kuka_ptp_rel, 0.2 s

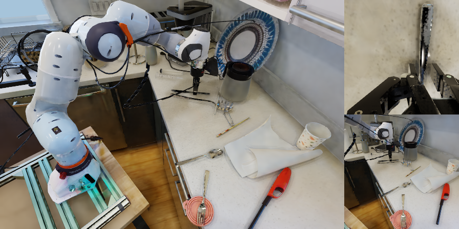R joints 4 30 -8 -93 5 124 -137, 684 -32 15, 0 -1 -100, -75 -66 1, 27. Camera 38 -571 658, 46 53 -71, 75 -66 0

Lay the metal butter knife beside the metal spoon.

GRIP(27.5)
